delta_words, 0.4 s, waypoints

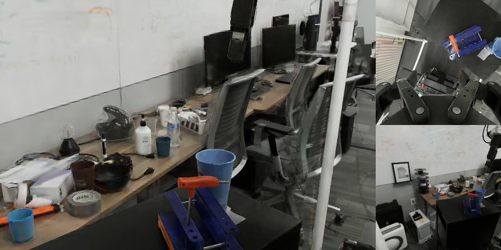R 75 101 645, -16 97 -18, 15 21 97, 78. Camera 493, 0 31 95, 100 0 0

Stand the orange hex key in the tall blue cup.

R left 46 down 141 away 25 tipaway 10 ccw 19 tipright 11 close 19
